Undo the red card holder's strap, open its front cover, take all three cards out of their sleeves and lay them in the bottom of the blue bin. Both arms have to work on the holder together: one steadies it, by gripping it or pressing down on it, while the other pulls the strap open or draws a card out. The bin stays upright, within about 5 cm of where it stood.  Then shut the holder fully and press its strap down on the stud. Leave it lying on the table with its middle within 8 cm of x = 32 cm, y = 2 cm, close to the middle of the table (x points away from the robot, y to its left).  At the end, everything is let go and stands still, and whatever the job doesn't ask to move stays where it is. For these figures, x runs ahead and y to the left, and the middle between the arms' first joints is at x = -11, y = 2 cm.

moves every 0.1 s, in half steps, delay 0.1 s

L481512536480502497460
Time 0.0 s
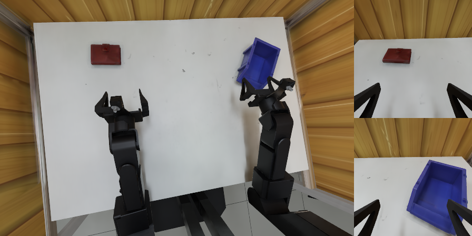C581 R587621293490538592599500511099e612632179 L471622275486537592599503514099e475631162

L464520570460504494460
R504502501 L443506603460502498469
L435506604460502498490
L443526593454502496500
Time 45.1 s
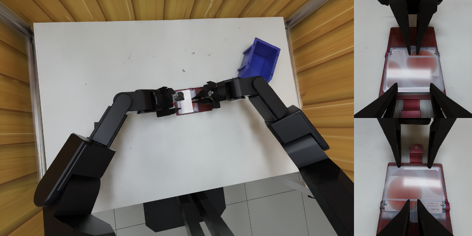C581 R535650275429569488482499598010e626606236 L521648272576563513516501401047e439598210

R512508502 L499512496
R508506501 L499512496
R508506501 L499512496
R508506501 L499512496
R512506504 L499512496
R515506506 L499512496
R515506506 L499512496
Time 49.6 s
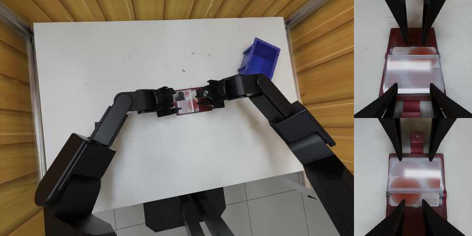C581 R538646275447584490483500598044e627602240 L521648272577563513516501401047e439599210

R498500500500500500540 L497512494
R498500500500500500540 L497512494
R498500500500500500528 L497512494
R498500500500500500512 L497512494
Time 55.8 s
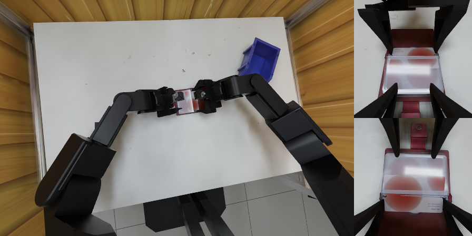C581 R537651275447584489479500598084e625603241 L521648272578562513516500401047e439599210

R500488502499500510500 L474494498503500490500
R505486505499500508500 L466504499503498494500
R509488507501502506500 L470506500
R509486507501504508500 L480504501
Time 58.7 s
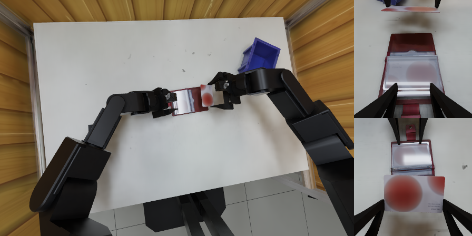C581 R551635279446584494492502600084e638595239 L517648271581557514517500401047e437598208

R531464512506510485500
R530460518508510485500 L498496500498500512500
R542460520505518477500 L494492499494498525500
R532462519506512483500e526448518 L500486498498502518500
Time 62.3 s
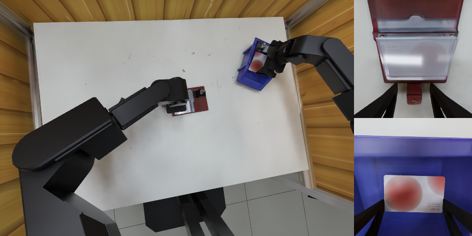C581 R610644317496599516533486593084e647567249 L514648272504600500518500402047e447576235

R488518498 Le502476512
R488514498 L495494503
R488514498 L502496502
R488514496
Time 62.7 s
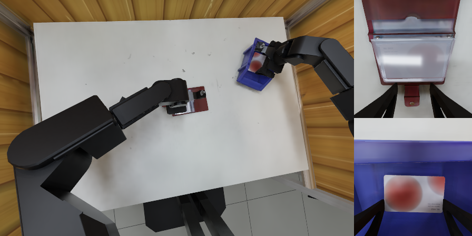C581 R610645317497599516533486593084e647567249 L514648271504600500517499401047e447574236

R490508497
R496502499
R497498504
R497498504
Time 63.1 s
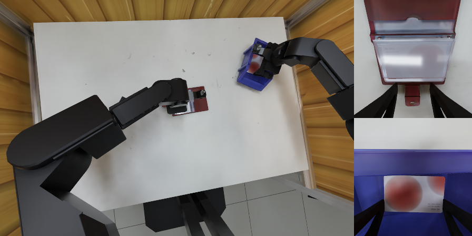C581 R608647317497599515532486594084e646568250 L514648271504600500518500402047e447573236

R498498502
R498496502
R500496502
R498496502
hold
R500498500500500500514
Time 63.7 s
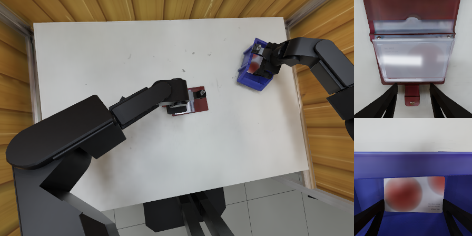C581 R608647317497599515532487594084e645568250 L514648271504600500518500402047e447573237

R500500500500500500510
R500500500500500500506
hold
hold
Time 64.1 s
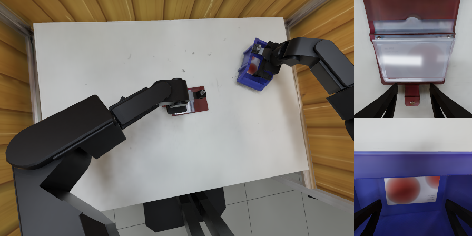C581 R608647317497599515532487594094e645568250 L514648271504600500518500402047e447573237

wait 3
R500470498
R499440494
R492414497
R505400505506500503500
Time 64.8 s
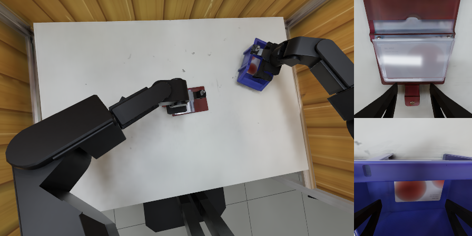C581 R606643314498599512530489595094e647567250 L514648271504600500518500402047e447573237

R506402501508502503500
R497408494505500505500
R471436476503496508500
R454460467504494513500
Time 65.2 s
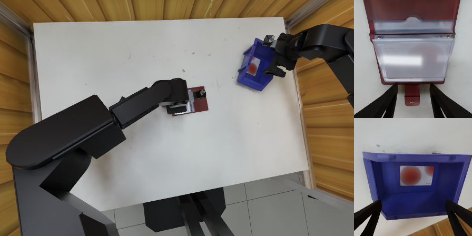C581 R605627312497599513531488594094e652561247 L514648271504600500518500402047e447573237

R442480454502490514500
R444488450500492514500
R449496446496492514500
R449494448498492514500
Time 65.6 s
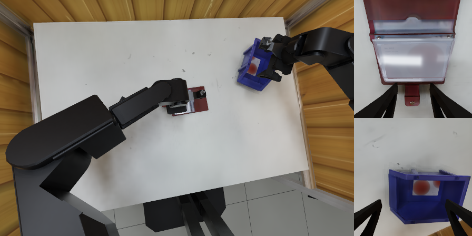C581 R591623304486598514526490596094e653562246 L514648271504600500518500402047e447573237

R470494468501496508500
R469494463499496510500
R459494460498496512500e507498495
R446494450498492514500e505502497
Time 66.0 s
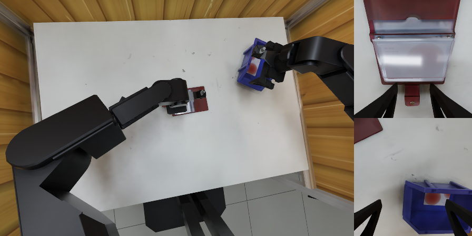C581 R583622299480597514524491597094e654564245 L514648271504600500518500402047e447573237

R471498462497494506500
R466500467498492514500
R451508461497490522500
R450512455495488520500
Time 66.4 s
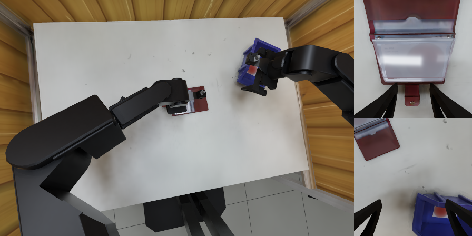C581 R574622291469594512519494598094e653565245 L514648271504600500518500402047e447573237

R449516461497484524500
R440518467498482532500
R445530472496482532500
R457538478496482532500
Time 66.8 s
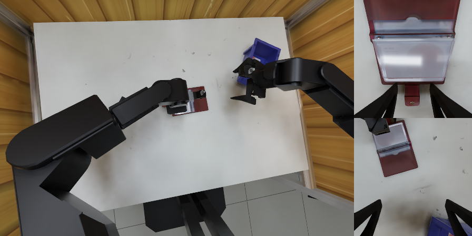C581 R562625283449586504505499600094e652570244 L514648271504600500518500402047e447573237

R465540491496486530500
R469538494494486529500
R465538493496484532500
R465540493496486532500
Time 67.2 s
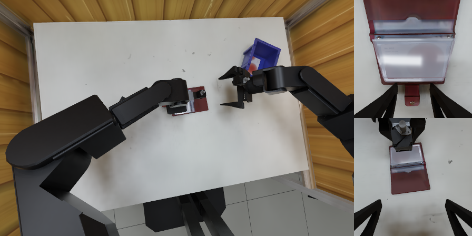C581 R555631280432573495492500600094e649577244 L514648271504600500518500402047e447573237

R471544494494490525500
R476542497495492520500
R480534499496494516500
R490522503497498510500
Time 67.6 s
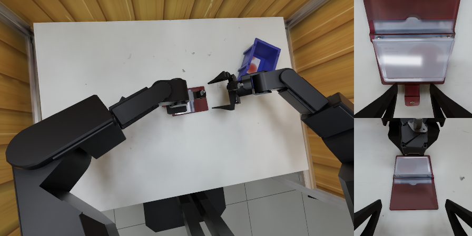C581 R548638278420559486481499598094e643584244 L514648271504600500518500402047e447573237

R495522503
R499522504
R498522502
R496520499e491520493
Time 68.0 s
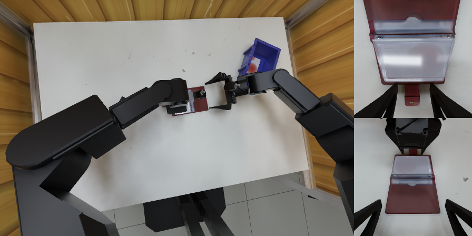C581 R547642278420557485481499598094e641586244 L514648271504600500518500402047e447573237

R498518500e491520493
R496518499
R498518500
R500512502
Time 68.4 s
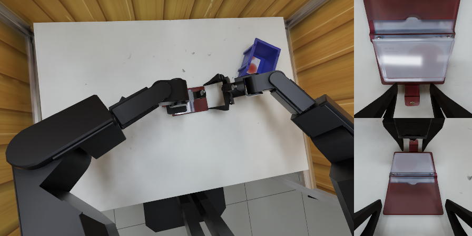C581 R547644278420558485481499598094e639588244 L514648271504600500518500402047e447573237

R500506500
hold
hold
hold
R500502500500500502460
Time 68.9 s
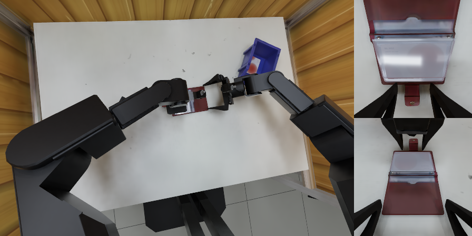C581 R547645278419557485481499598094e639589244 L514648271504600500518500402047e447573237

R500502500500500502460
R500502500498500500460
R498502500500500500481
hold
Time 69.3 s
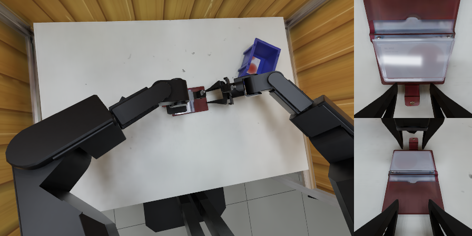C581 R547646278420557485481500598039e639589243 L514648271504600500518500402047e447573237

hold
hold
hold
L498508500
L496514499500498502500
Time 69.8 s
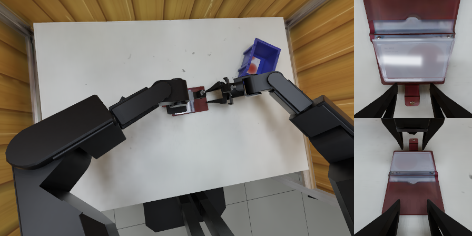C581 R547646278419557485481500598039e639589243 L514648271504600500518500402047e447573237

R502510500 L494520499
R504520501 L496524497
R508528499 L496518499
R510528499 L496516497e503496505
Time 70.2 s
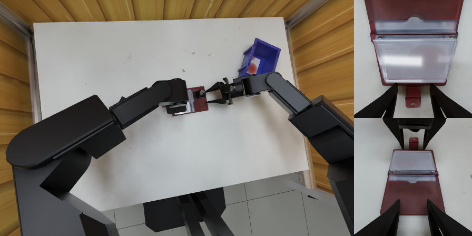C581 R547648278419556485481498598039e638590243 L514649272504600501518500402047e447573237

R508524499 L499514496e505494507
R504514501 L497510495
R504514499 L498508498
R508516497 L498508498
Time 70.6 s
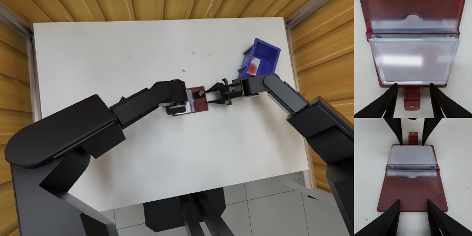C581 R547650278419556485481499598039e638591243 L514650271504600501518500402047e448572237

R510522497 L498508498
R511522495 L498508498
R511520495 L498508498
R509520495497500495500 L498508498
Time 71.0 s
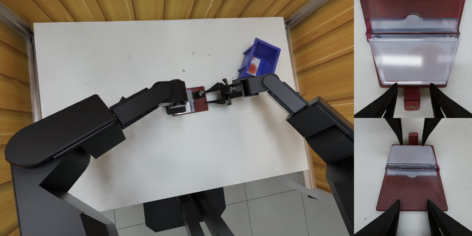C581 R548651279418555485481498598039e637591243 L514650271504600501518500402047e448572237

R511520495497500495500 L498508498
R511520495497500494500 L498508498
R509520495499500494500 L498508498
R509520495499500494500 L498508498
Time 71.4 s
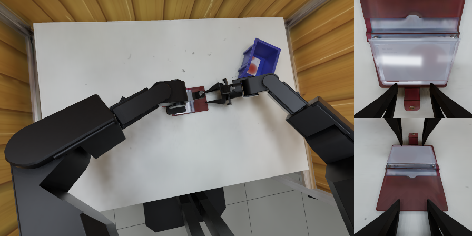C581 R548651279417554485481498598039e637591243 L514650271504600501518500402047e448572237

R511520495497500494500 L498508498
R509520495499500494500 L498508498
R508520497499500494500 L504508499
R509520495497500494500 L508506501
R509520495499500494500 L514506502
R509520495499500494500 L518506502
R511520495499500494500 L522506503
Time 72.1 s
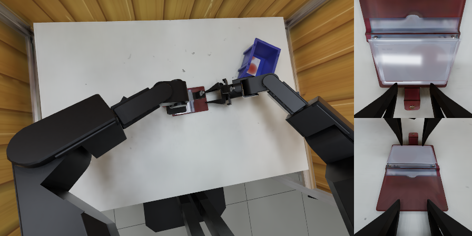C581 R548651279417554485481498598039e637591243 L514650271502600500518500402047e449573238

R509520495499500494500 L526504504
R511520495497500494500 L530504504
R509520495497500494500 L532504502e524492517
R509518495499500494500 L528504502e520492515
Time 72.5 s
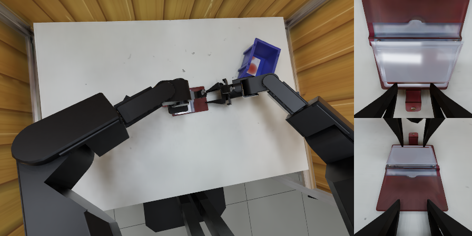C581 R548651279417554485481498598039e637591243 L515650272502600500519500402047e450573238

R509520495499502494500 L520504499
R509520495497500494500 L518502499
R509520495497500495500 L519504497
R509520495497502495500 L519504497
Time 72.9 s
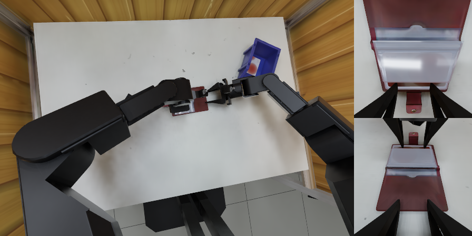C581 R548651279417554485481498598039e637591243 L516650272502600501519500402047e451571240

R509520495499500494500 L519504497
R509518495499500494500 L516502498
R509520495499500494500 L516502498
R509520495499500494500 L516494498501502492500
R509520495499500494500 L516486498502502486500
R509520495499500494500 L516478500505502480500
R509520495499500494500 L516474498505502477500
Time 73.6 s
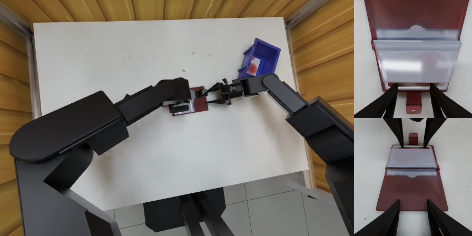C581 R548651279417554485481499598040e637591243 L516650272507600501519500402047e449571238

R509518495499500494500 L522468499506502469500
R509520495499500494500 L524466501507500465500
R509520495499500494500 L528468500507500463500
R509520495499500494500 L529474498507500461500
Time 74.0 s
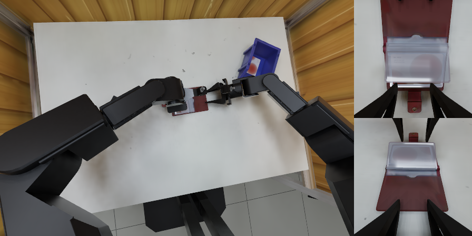C581 R548651279417554485481499598040e637591243 L519644273525597505519500402048e444570235

R509520495499500494500 L531480496507500461500
R509520495499500494500 L529486496505500464500
R517498496499500494500 L531494496505500466500
R523478497499500494500 L532498500504500468500
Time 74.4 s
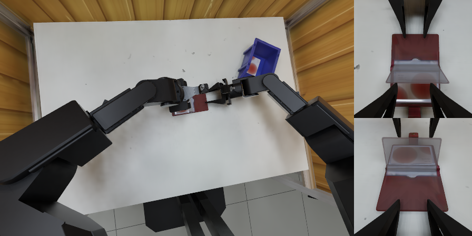C581 R548651279418555485481499598040e638591243 L528638275554583511518501402048e440573231

R526454500 L520510499502498470500
R528436504 L508520503504496474500e496542473
R525454510 L507526505501496476500
R516470514 L515526506501496476500
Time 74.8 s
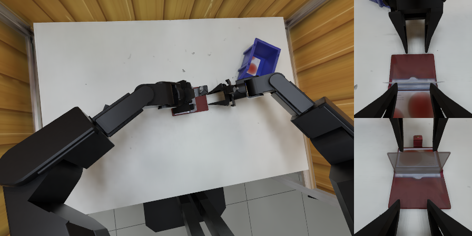C581 R550645276419557483480501598040e641589242 L533639274571569512517500401048e440579228

R511484512 L522526513502496484500
R511488510 L539522511500498486500
R511488510 L500510500498498500500
R511488510 L449500491496498512500
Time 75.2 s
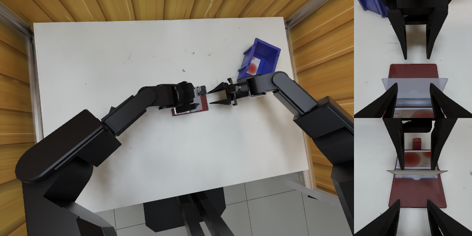C581 R550644277419556483480501598040e642588242 L539642275576563513517500401048e441583227

R511490510 L423490489498496514500
R509496507 L417488490500496516500
L431478490500500516500
L443478492500502514500
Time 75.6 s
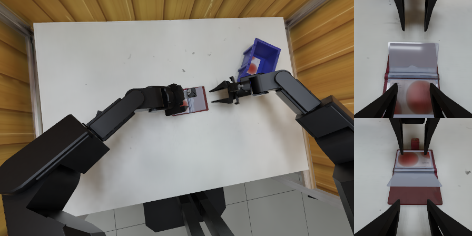C581 R551643278419557484481500598040e642587242 L524642273569572513519499402048e436580223

R488502498 L448492495499500518500e476484483
R480504497 L457508492497500522500e486492488
R473504494 L471506494498500516500
R475504492 L476502497499500510500
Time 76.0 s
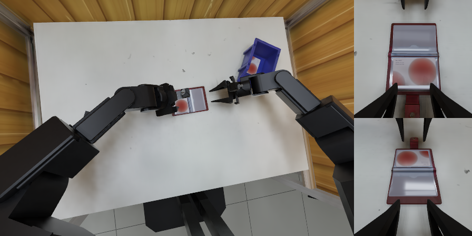C581 R551643279420558485482500598040e642587242 L516643272559580511518500402048e432577222

R473508488 L484506498
R477512489 L488510500
R481518489 L490514501
R485524490 L490520499
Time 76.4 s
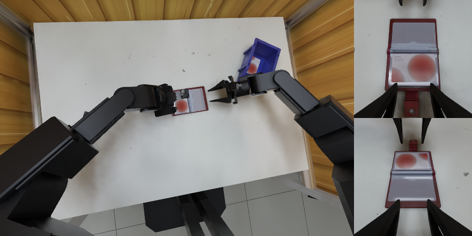C581 R550643279419557485482499598040e641588243 L515643271558581511518500402048e432576222

R487524490 L488522500
R489524492 L488524498
R489522492 L493524495
R487520490 L497520494
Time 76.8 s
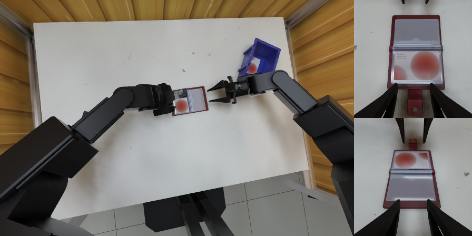C581 R550644279419557486482499598040e641588243 L514645273557581512519502402048e432577222

R488516488 L497516492
R488516488 L499512494
R488516488 L499512494
R489514488 L499512494
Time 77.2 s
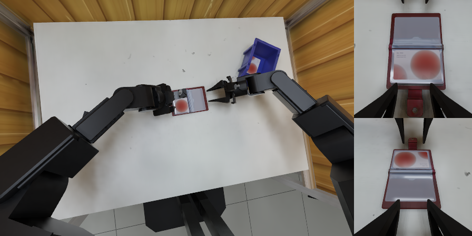C581 R548645279419557485481499598040e640589243 L514646272557581512519501402048e432577222

R497510494 L499510494
R500506498 L499506496
hold
hold
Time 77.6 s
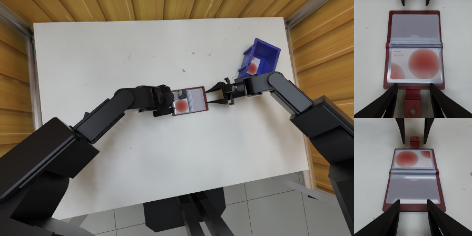C581 R548647278419557484481500598040e639589243 L514647272557581511519501402048e433578221

hold
R498510500 L500508498
R498518502 L503514496500502502500
R500514500 L505512497
R502514500 L504508499
R504514501500502500500 L502506500
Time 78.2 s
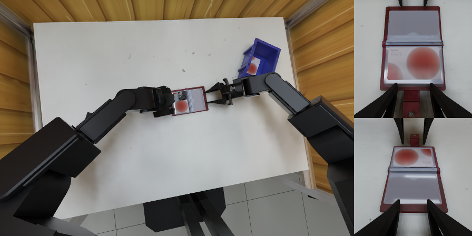C581 R548649278419556484481499598040e638590243 L514649271556582511518501402048e433578222

R504516501 L500508498
R505516497 L502508498
R504516499 L502506498
R506518499 L502506500
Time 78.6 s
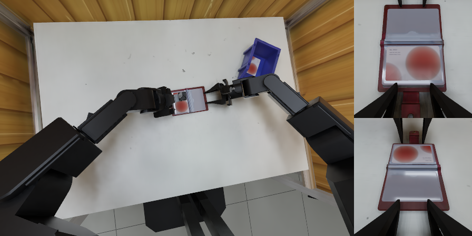C581 R548651278418555485481499598040e638591243 L514650271556582511518501402048e434579222

R506518497 L500506500
R506518497 L500504498
R506518497497502494500 L502504498
R506518497497502494500 L502504498
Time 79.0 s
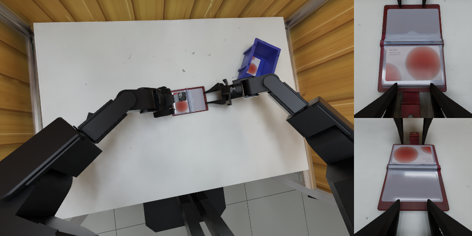C581 R548651278418555485481498598040e638591243 L514650271557582511517501402048e434579222

R506516497 L502504498
R506516497 L502504498
R506516497 L502504498
R506516497 L502504498
R506516497 L502504498
R506516497 L506500499
R506516497 L512496500
R506516497 L516492500
